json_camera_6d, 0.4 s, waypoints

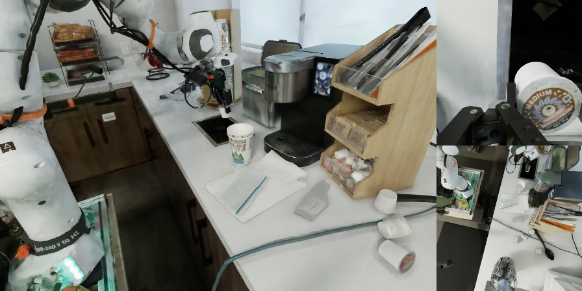R 27 -144 956, 27 80 54, -45 -40 80, 51. Camera 480, -9 -86 -50
{"arm": {"position": [0.027, -0.144, 0.956], "rotation": [-0.855, 0.454, -0.251, -0.446, -0.396, 0.803], "gripper": 0.051}}

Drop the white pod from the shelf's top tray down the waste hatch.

{"arm": {"position": [0.027, -0.139, 1.014], "rotation": [-0.861, 0.456, -0.225, -0.430, -0.417, 0.801], "gripper": 0.030}}
